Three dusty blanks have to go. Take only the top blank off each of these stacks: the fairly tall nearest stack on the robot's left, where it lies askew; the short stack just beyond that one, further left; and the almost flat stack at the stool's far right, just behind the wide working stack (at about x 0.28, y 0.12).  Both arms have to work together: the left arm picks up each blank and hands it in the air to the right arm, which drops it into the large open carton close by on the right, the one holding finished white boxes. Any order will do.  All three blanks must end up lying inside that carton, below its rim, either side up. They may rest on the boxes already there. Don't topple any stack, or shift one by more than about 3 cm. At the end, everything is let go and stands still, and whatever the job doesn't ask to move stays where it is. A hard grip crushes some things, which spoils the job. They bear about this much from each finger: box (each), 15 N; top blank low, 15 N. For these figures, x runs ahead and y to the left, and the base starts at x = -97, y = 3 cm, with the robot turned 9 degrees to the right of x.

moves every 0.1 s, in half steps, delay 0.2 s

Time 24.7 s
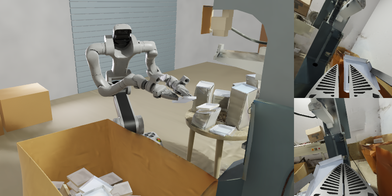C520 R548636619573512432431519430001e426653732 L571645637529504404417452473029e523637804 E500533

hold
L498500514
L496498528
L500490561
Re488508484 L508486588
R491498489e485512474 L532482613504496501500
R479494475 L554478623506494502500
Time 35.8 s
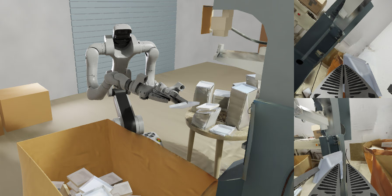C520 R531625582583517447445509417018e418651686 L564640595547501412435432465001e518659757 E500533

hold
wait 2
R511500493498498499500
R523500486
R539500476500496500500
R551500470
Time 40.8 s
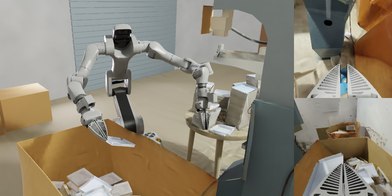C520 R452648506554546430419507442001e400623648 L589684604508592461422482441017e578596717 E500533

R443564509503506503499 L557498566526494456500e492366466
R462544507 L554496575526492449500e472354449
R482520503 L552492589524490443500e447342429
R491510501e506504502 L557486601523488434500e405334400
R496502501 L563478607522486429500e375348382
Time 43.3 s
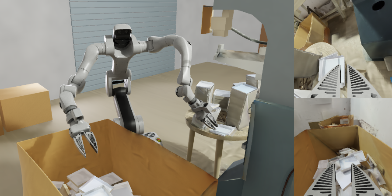C520 R437664508549550429416506446048e395628653 L617697636566575504444553437017e551561682 E500533

R475438534 L516526501e513532504
R475424532 L518522510
R479422527 L516520503
R485440516 L511520497
R491456508 L509520499
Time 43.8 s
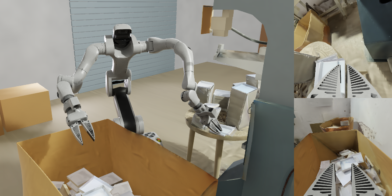C520 R432650515549550429416506446048e389629654 L623704636566575506444553436017e553570681 E500533

R499474504 L503512497
R501486503 L499506497
R502492501 L497504495
R500494500 L497504495
R500494500 L497502495
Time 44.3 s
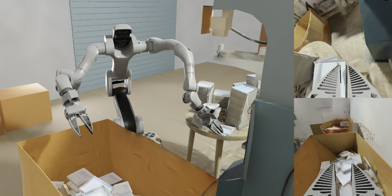C520 R430644516548550429416506447048e387627654 L625707636566575506444553436017e553573681 E500533

R502494501 L497502497
R500496500
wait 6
L502506501
L505510504
L505508504500500500488
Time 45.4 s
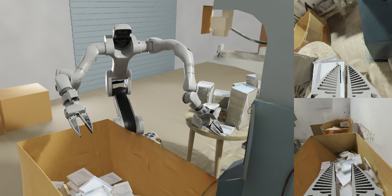C520 R430643516549550429416506447048e387627653 L625707636565576505444553437017e553573681 E500533

L506502502500500500488
L506498502
L506498502501498498505
L504498501501498498505
L501498503500500500505
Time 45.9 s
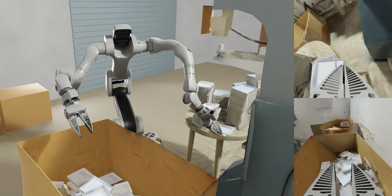C520 R430643516549550429416506447048e387627653 L625709636565576505443553437001e553574681 E500533

L499500502
L502498501
hold
hold
R503498503497496503469 L502490494
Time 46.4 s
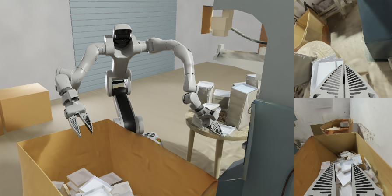C520 R430643516549550429416506447048e387627653 L625709636565576505443553437001e553574681 E500533

R505496504496494505469 L501482490
R512496510491488514486 L497462476
R515496513487482521500 L495444463
R517494518481474528500 L485422441
R520494523477468533500 L480408431
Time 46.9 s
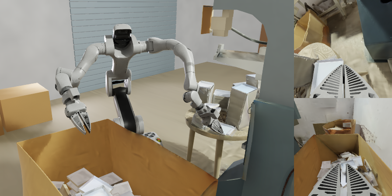C520 R433641518551550430419499441016e384627654 L625704633565576505443553437001e552571681 E500533

R521494525477466535500 L470400422501516498500
R523494526476466537500 L465398418503530497500
R526494525474466536500 L443406415501542496500e491426514
R528490525474464536500 L423416418501548496500e494422519
R527494527474464536500 L405436429503552499500
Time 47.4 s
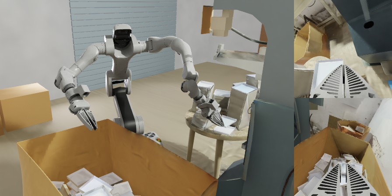C520 R440640524556552435444466424016e374624656 L619681615567575497436555446001e546561679 E500533

R528492525472464535500 L397446433503556497500
R532498527474464536500 L392458442501556496500
R532500527474462536500 L393466448501556496500
R532496527474462536500 L395472453501558496500
R530500526474464536500 L398476456501558496500
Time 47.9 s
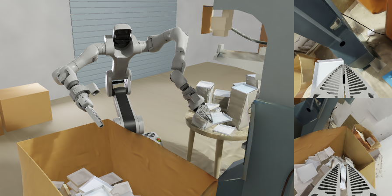C520 R448639531559556442485437424016e368620657 L595668597560573467420558483001e545544685 E500533

R532500527475464534500 L401480461501556496500
R533502529475464534500 L402482463501556496500
R532504527475464534500 L402486465501556496500
R533504529474462536500 L402486465501556496500e515488519
R533504527474462536500 L399488467501556496500e518492516
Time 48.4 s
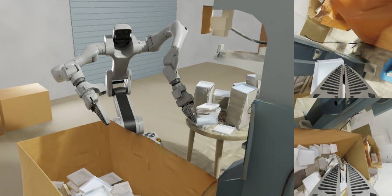C520 R455640539558562448529424442016e367615655 L570663586539572442425561526001e544535690 E500533

R533504527475464534500 L404492472503554497500
R533506527477464533500 L401490469503554497500
R533508527477464533500 L399488467501556496500
R527506521481470528500 L397486462499558496500e506510495
R523504520485476522500 L397488462501556496500e505518489
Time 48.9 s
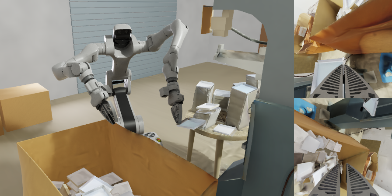C520 R463642546554569452566430474016e369611651 L545661576509572431451563560001e545533692 E500533

R517504514489484515500 L394494465503554499500
R514504510493490510500 L388494463503556497500
R508506507496494505500 L376492462501556496500
R505506506 L372492460501556496500
R503506503e492492500 L375496463503550497500e467562450
